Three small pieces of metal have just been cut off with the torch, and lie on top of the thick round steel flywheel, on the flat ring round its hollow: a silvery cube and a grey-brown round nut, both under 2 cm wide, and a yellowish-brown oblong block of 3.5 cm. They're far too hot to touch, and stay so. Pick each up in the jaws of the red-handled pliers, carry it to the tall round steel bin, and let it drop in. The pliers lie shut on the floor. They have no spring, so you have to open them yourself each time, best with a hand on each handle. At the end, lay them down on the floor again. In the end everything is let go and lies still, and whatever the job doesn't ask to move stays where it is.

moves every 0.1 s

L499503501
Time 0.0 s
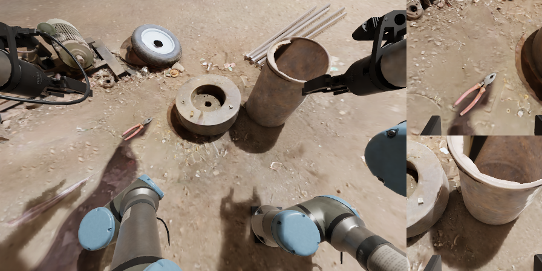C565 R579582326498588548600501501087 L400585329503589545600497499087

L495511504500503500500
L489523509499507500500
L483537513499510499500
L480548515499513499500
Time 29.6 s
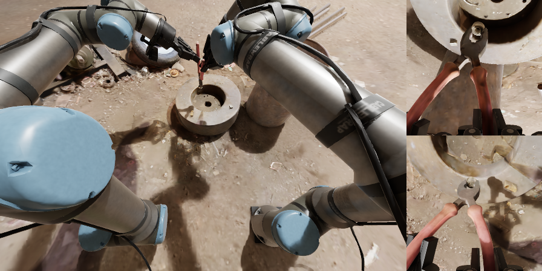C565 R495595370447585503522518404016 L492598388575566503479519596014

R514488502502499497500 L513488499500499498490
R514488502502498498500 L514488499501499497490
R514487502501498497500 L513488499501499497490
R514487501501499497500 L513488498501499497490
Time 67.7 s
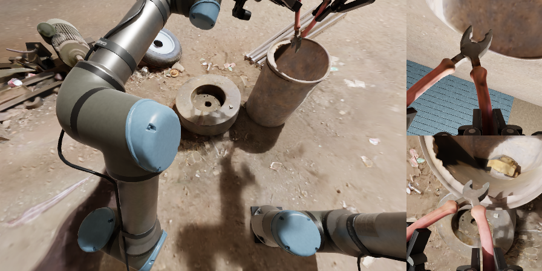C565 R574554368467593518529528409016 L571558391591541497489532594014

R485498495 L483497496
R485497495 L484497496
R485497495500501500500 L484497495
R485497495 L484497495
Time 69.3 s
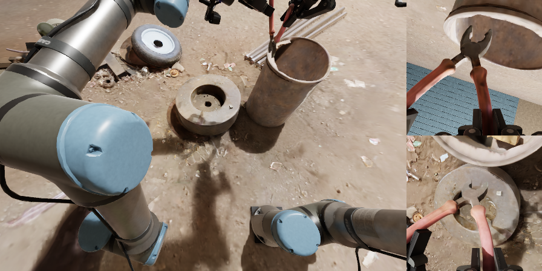C565 R551555363468593519525528407016 L549558385591541494492531595014

R487508496 L486508497500501500490
R488509496500501499500 L486509496
R489510497 L488510496
R490511497 L488511497
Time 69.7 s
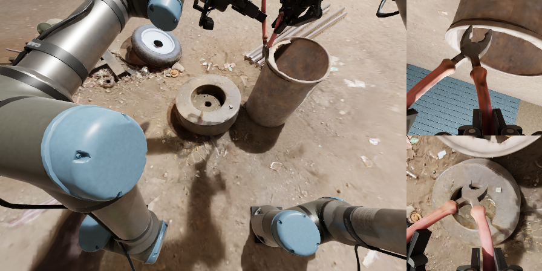C565 R547558362469593519525527407016 L545561384591541493493531595014

R490511497500501500500 L489511497500501500490
R491512497 L489512497
R492513497 L491513497
R493514497500501499500 L491514498500501500490
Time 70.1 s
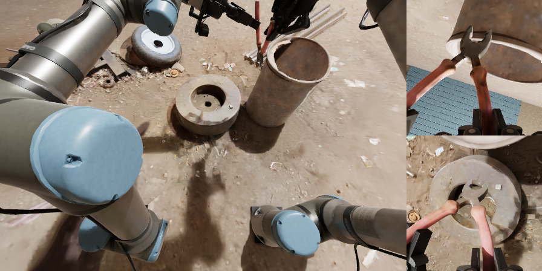C565 R543563361469593519524527407016 L541566383591541492494531595014

R493514497 L492513498
R493514498 L492513498
R493514498500501500500 L492514498
R493514498 L492514498500501499490
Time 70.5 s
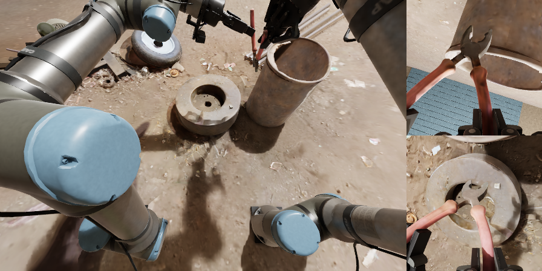C565 R540568360470593519523527406016 L539571382591541491495531595014

R494514498 L492514498
R494514498501501500500 L492514498
R494514498 L492514498
R493514497 L492514498
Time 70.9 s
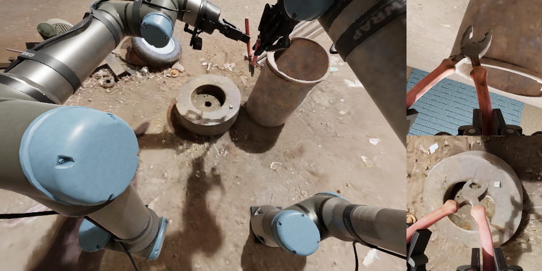C565 R537573360469593520522527406016 L536576382591540491496531595014

R494514497 L492514498500501500490
R494515497500501499500 L492514498
R494515498 L492514498
R493515498 L493516498
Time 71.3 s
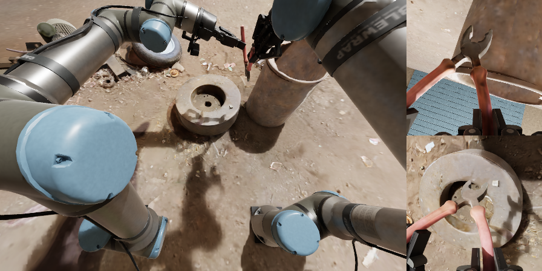C565 R535578359470593520522527406016 L533582381591540490497531595014

R493514498500501500500 L493514498500501500490
R494514498 L492514498
R494514498 L492514498
R494514498501501500500 L492516499
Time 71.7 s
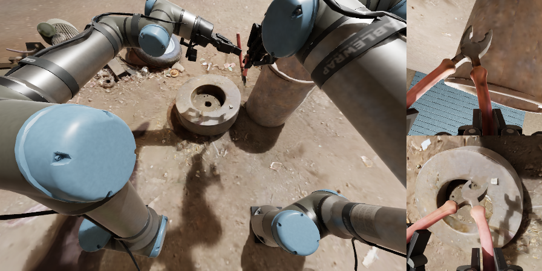C565 R532584358470593520521527406016 L531587380591540489498531595014

R493514498 L492514499500501500490
R494514498 L492514498
R494514498 L492515498
R494515497500501500500 L493516498
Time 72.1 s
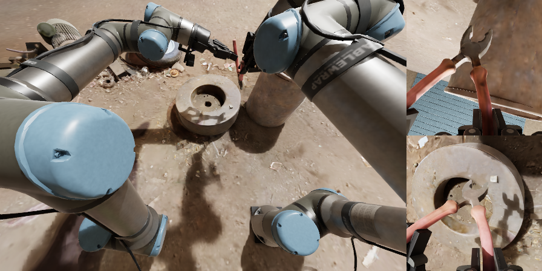C565 R529589358470593521520527406016 L528592380591540488499531595014

R493514497 L492515499500501500490
R493515497500502500500 L492515498
R494514498 L492515498
R494515498 L492516498
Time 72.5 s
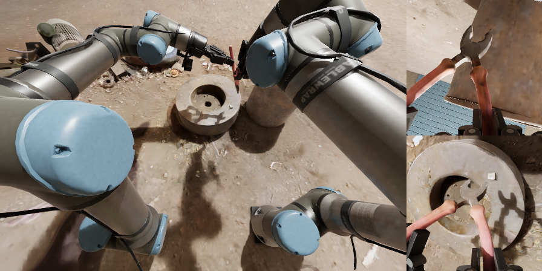C565 R526594357470593521518527406016 L526597379591540487500531595014

R494514498 L492515499500501500490
R493514498501501499500 L492515499
R494514498 L492516498
R494514498 L492516498
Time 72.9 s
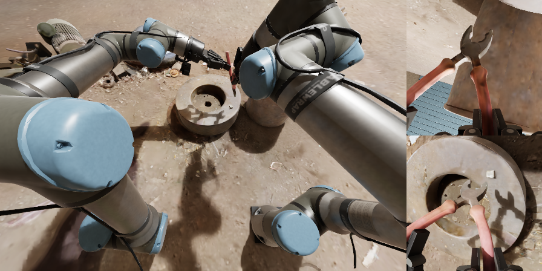C565 R524599356471593522518528406016 L523602379591540486501531595014

R494514498 L492516498500501500490
R494513498 L493514499
R495512499500501500500 L494514499
R496511499 L494512499
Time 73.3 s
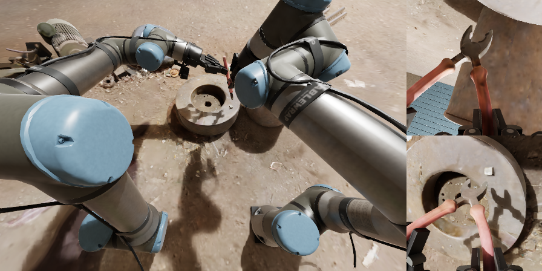C565 R521603356471593522517528406016 L521607378591540486502531595014

R496510499 L495511499
R497510499 L495510499499501500490
R497509499 L496510499
R498508499 L496508499
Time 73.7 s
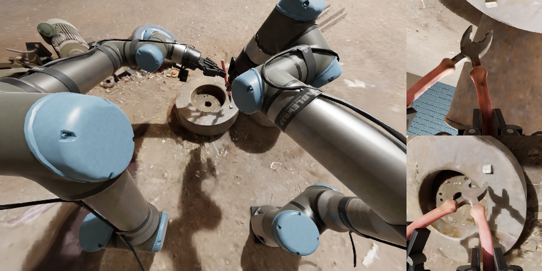C565 R520606355471593522517528405016 L520610378591540484503531595014

R498507499500501499500 L496507499
R498507500 L496507499
R499506500 L497506500
R499505500 L497506500
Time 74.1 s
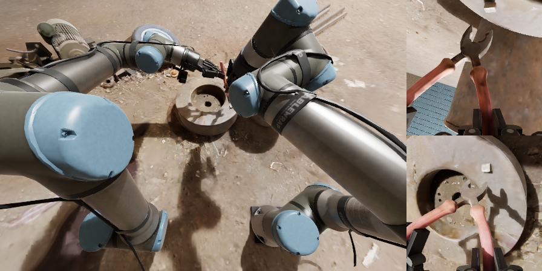C565 R519608355472593522517528405016 L519611378591540485503531595014

R499505499 L497506499
R499505499 L497506499
R499505499 L498505499
R500504500 L498504500
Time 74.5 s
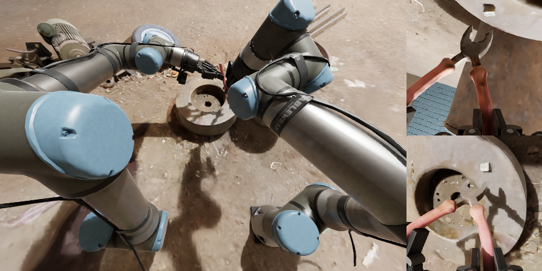C565 R518610355472593522517528405016 L518613377591540485503531595014

R500504500 L498504500
R500504500 L498504500
R500504500 L498505499
R500504500 L498505499
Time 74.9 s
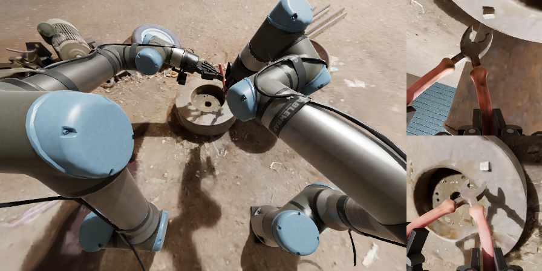C565 R518611355472593522517528405016 L518614377591540485503531595014

R500503500 L498504499500501500490
R500503500500501500500 L498504500
R500503500 L498504500
R500504500 L498504500
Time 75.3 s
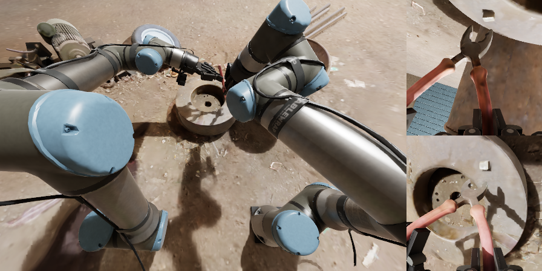C565 R517611355472593523516528405016 L517615377590539484504531595014

R500504499 L498504500
R500504499 L498504499
R500503500 L498503499
L498503499
